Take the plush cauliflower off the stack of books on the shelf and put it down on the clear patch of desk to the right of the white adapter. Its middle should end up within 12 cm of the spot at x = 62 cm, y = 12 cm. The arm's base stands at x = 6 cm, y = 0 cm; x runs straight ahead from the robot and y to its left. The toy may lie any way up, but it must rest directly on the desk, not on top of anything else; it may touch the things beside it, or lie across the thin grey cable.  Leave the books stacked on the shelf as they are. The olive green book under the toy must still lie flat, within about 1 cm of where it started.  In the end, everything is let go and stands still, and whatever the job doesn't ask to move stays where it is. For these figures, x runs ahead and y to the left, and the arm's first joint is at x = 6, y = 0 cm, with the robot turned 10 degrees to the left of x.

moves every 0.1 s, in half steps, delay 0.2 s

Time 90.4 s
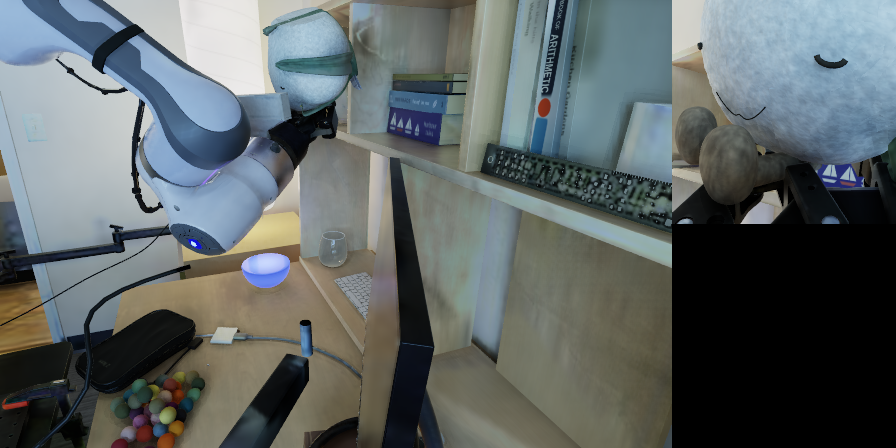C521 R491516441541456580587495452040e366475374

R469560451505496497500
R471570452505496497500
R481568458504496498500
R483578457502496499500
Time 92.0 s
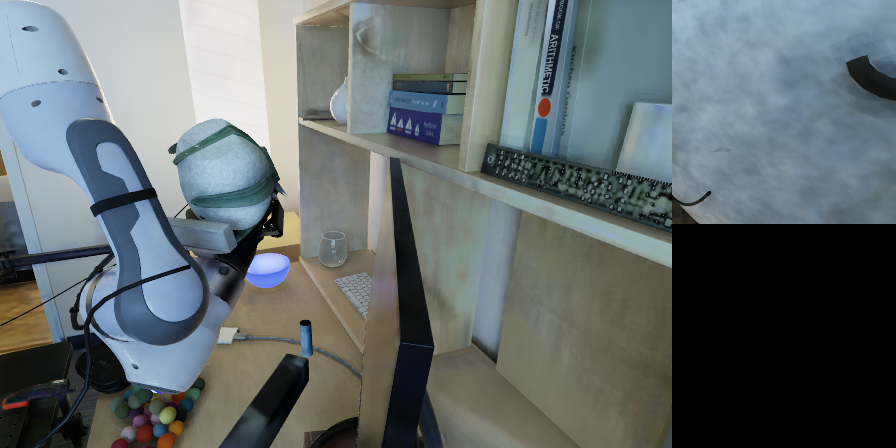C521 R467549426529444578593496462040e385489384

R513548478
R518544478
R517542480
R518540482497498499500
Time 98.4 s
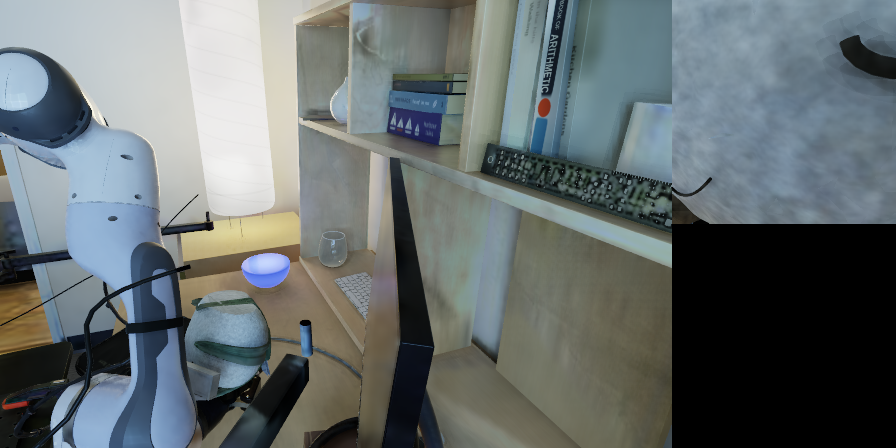C521 R459633412541509591591502459040e403519394

R510568502479500504500
R511556504481500503500
R507546505485500501500
R505540506487498502500
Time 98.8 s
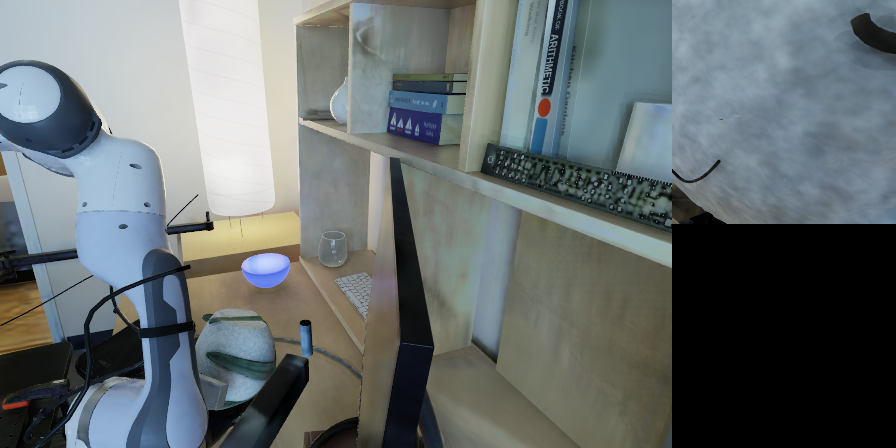C521 R459644411540521589591502458040e404521395

R505538506489500501500
R505536506488500504500
R507536505488500504500
R507532505490500503500
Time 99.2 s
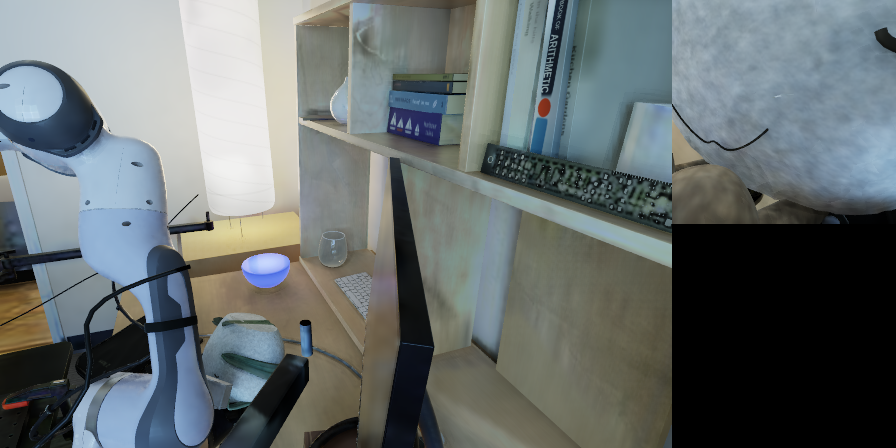C521 R459648411540527588591501459040e403521396

R508526507492500502500
R509524504494500501500
R508522503
R507518501
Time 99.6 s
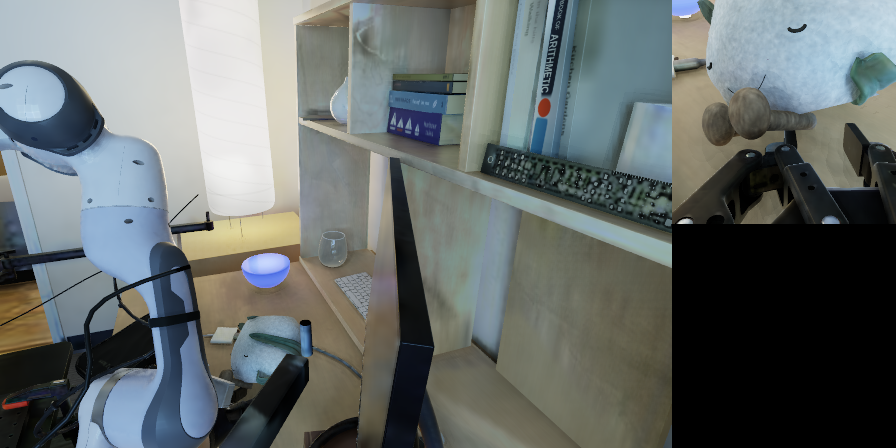C521 R459650411539531587591500459040e402521397

R507518501
R507518501
R505516502
R502514504
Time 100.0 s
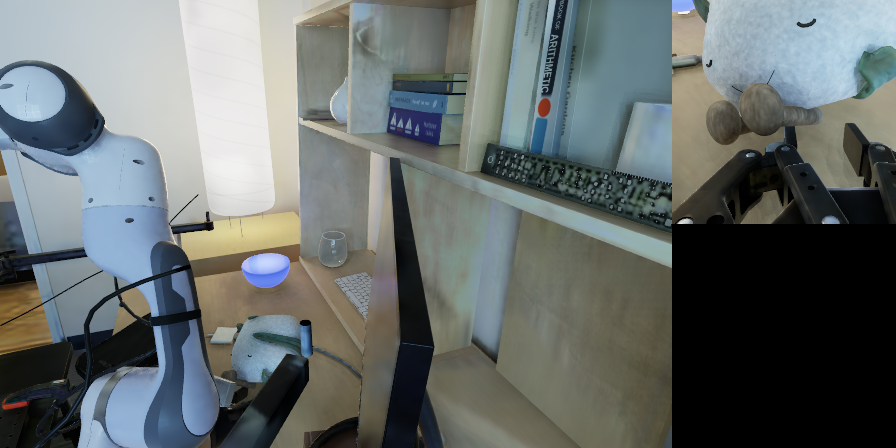C521 R459651411539532586591500459040e402521398

R499514503
R498512501
R498508501
hold
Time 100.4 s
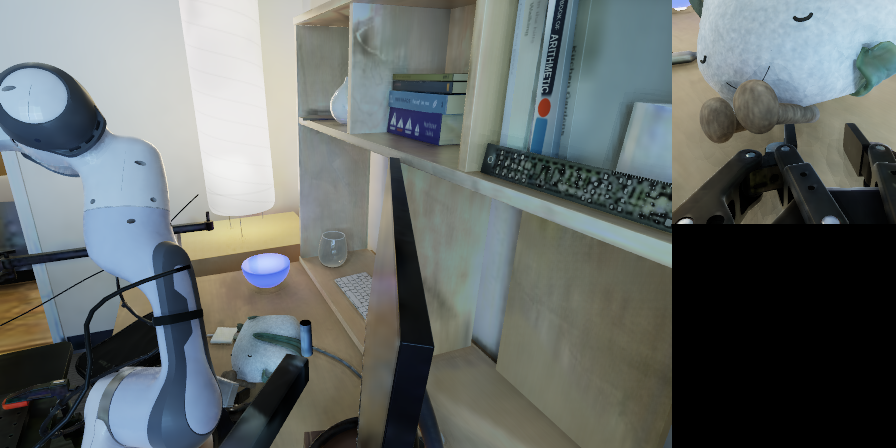C521 R460652412539533586591500459040e402522398

hold
R502496499
R500496500
R500496500
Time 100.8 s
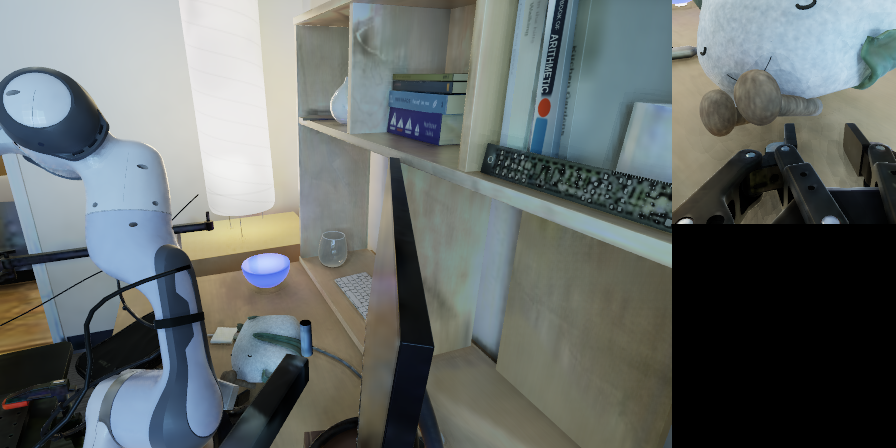C521 R460653412539533586591500459040e403523398

R500496500
R500496500
R500496500
R500496500
R500496500
R500496500
R500496500
R500496500
R500496500
R500496500
R500496500
R500496500
R500496500
R495496485
R487496470
R479496454
R469496442
R461490430
R455484424
R454462422497494499527
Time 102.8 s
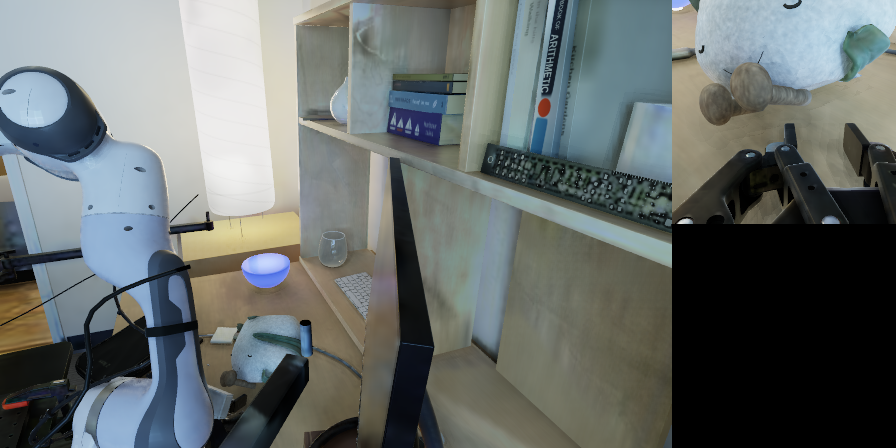C521 R459652406541532585590501457040e404523396

R452442421497494499527e499454462
R457410432497494499540e482420460
R463380445498496496536
R472364462498498496526
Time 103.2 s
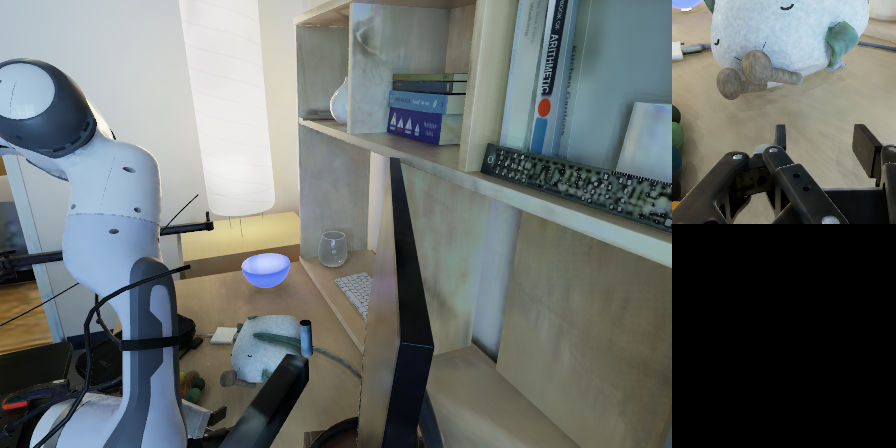C521 R453648394540533586590502457058e405520392

R476358479498498496517
R478398496499498498508
R480440505e454430485
R482478509496496504500e473460491
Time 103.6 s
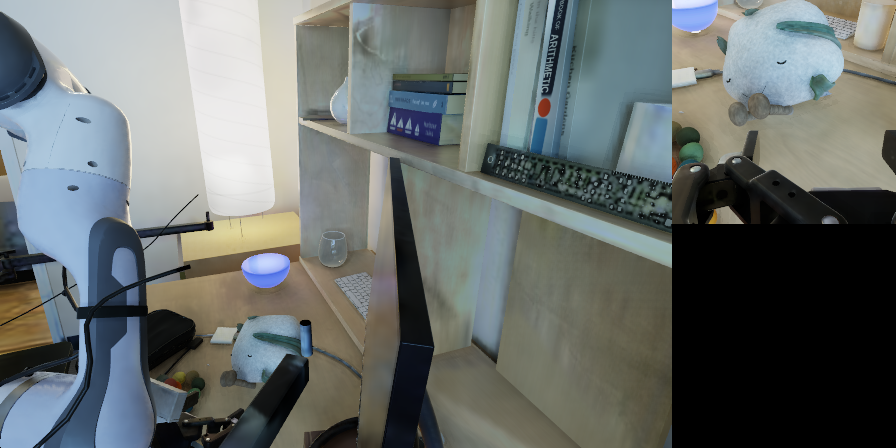C521 R451630387540531586591500458089e401508387

R485498505496496504500
R488504504493496504500
R490506503495496503500
R495504503495496503500
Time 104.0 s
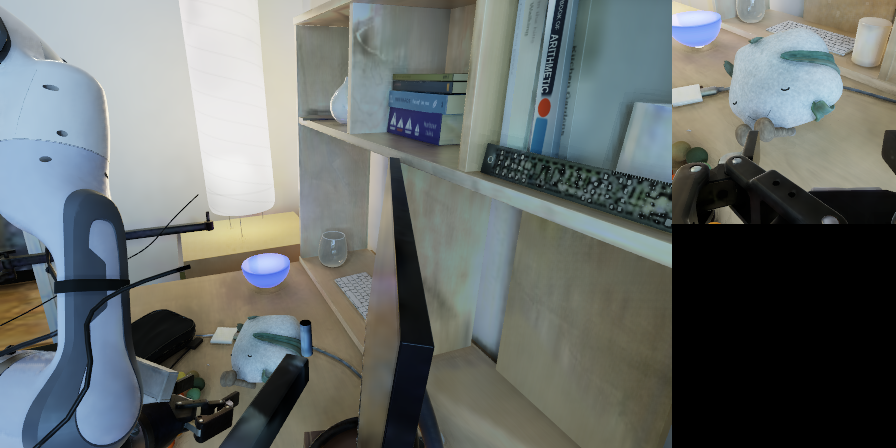C521 R450625388541530586590500457089e396501385

R496500502
hold
R501496497
R503496496
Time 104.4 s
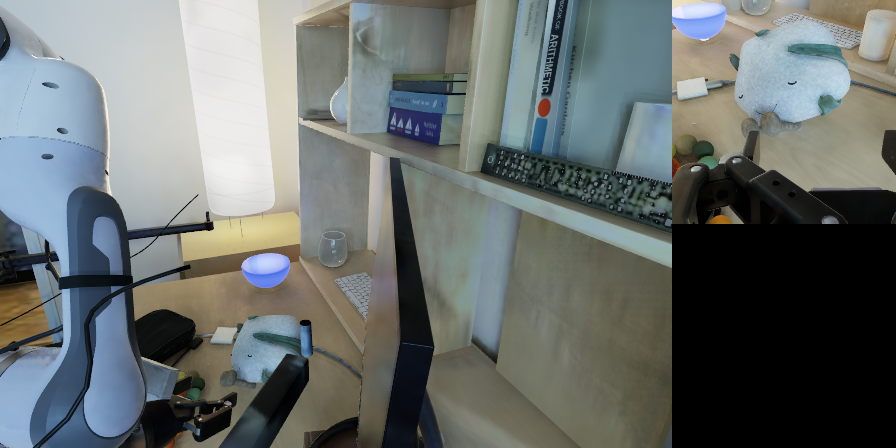C521 R449626388539533586591500459089e396500385

R501498497
hold
hold
hold
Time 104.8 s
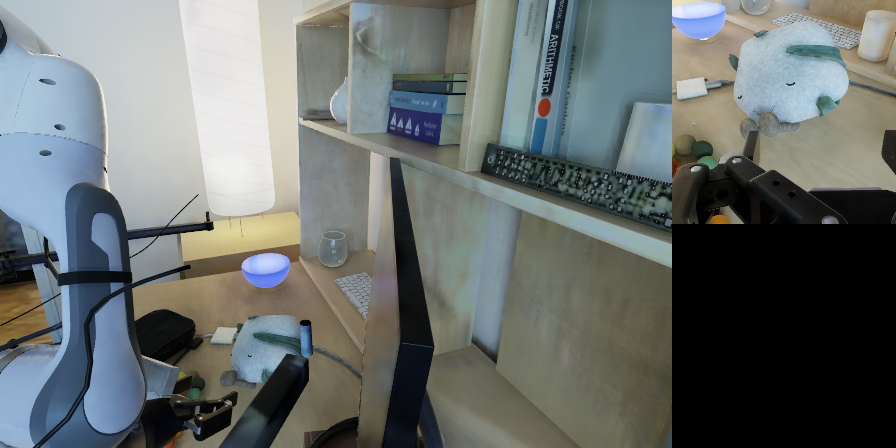C521 R449625388539533586591500459089e395500385

hold
hold
hold
hold
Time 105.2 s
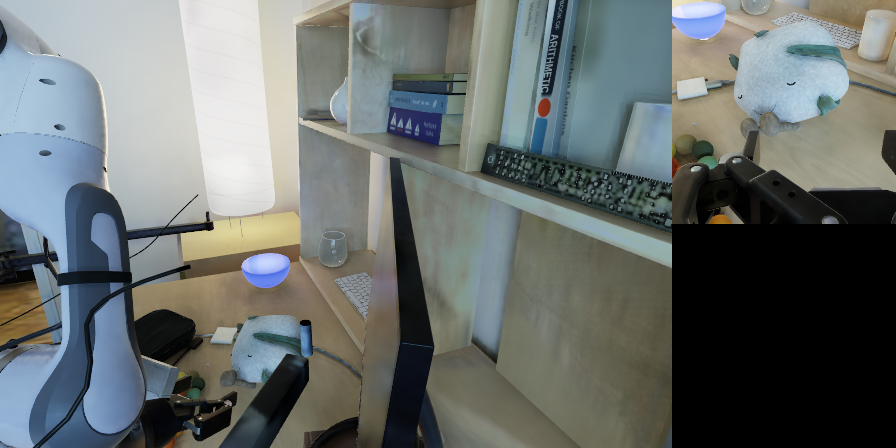C521 R449625388539533586591500459089e395500385

hold
hold
hold
hold
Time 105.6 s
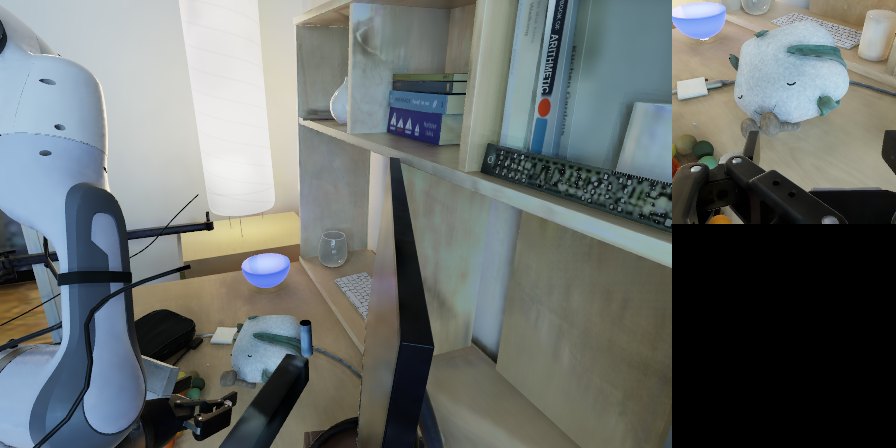C521 R449625388539533586591500459089e395500385

hold
hold
hold
hold
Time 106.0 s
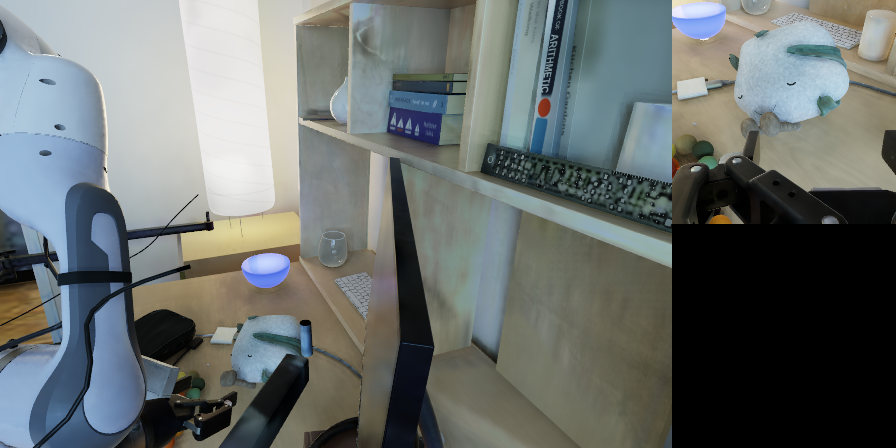C521 R449625388539533586591500459089e395500385

done
